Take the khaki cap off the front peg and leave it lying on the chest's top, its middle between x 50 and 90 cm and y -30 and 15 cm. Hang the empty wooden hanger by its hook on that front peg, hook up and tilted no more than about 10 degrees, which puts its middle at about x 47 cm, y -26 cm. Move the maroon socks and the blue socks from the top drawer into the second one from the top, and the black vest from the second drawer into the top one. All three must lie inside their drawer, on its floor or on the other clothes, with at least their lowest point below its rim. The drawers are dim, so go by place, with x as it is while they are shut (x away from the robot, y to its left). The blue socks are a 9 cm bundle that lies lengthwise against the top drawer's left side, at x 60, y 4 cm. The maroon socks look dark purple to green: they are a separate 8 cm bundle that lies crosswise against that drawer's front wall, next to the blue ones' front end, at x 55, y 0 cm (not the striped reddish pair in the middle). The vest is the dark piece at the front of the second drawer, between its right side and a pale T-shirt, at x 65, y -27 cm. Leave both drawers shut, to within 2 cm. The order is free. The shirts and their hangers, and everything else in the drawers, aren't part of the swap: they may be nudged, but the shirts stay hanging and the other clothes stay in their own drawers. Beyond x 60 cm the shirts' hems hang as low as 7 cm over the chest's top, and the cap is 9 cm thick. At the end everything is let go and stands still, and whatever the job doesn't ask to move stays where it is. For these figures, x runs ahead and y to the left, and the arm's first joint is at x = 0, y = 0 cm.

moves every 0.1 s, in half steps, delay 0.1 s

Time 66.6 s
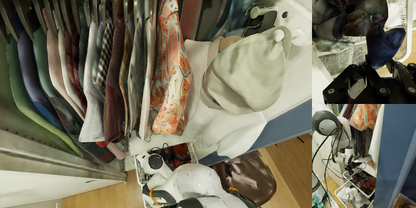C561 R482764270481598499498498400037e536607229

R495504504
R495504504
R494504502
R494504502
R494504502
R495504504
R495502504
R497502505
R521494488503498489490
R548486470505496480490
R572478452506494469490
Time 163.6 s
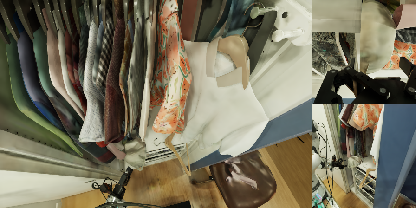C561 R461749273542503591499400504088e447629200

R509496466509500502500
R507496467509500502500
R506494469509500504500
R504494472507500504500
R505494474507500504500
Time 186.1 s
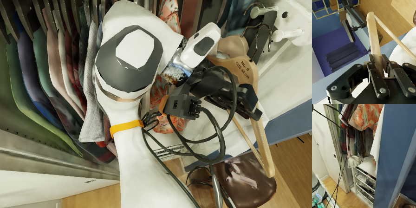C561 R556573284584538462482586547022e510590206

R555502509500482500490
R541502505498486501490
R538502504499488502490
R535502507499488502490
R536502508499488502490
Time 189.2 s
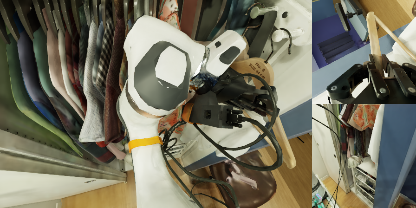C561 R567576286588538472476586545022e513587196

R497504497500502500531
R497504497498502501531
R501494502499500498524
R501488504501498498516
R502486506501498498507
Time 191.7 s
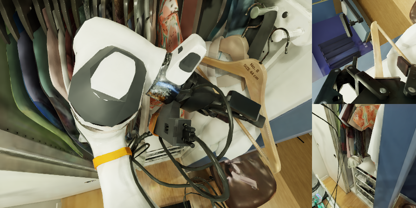C561 R548573277588539472476586544088e510587191

R480572402
R486560415
R490568415
R493578419
R495592418
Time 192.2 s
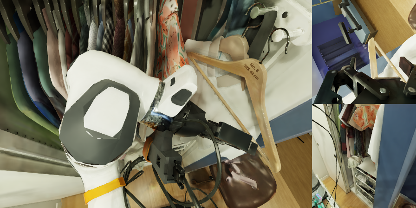C561 R545582266587539471476586544088e512585179

R497578432
R500582435
R503590437
R505602436
R505586445
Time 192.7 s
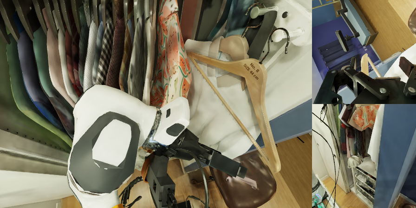C561 R544594257588538471476587543088e514586169

R507588446
R507594446
R509606443
R509590452
R509588452
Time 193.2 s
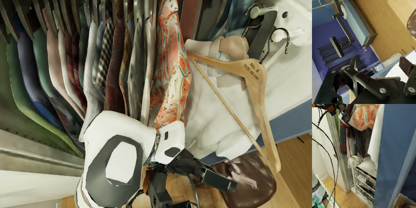C561 R545608251588538471477587543088e516587161

R508584454
R506584457
R507576460
R506568463
R507558467
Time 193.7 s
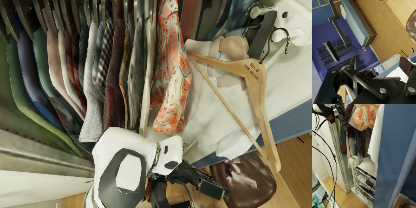C561 R545619247588537471477587543088e517588157

R506552469
R504546472
R504544472
R502542472
R502542472
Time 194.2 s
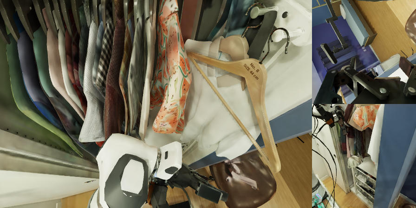C561 R546624246588537472477587543088e518589155

R503538474
R504532476
R502528479
R502524479
R500522479
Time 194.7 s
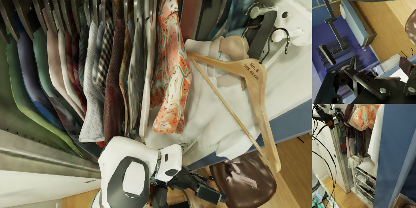C561 R546626245589537472477587543088e518589154

R500522479
R500522479
R501518483
R502512487
R502506493
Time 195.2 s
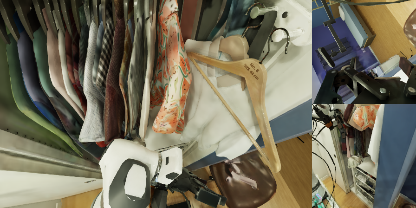C561 R546628243588538471477587544088e519589152

hold
hold
hold
hold
hold
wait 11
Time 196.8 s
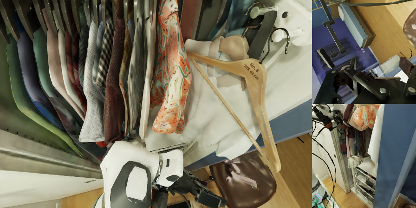C561 R546629242588539472476586544088e519590151

hold
hold
hold
hold
hold
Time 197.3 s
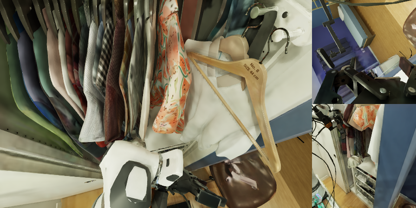C561 R546628242588539472476586545088e519590152

done
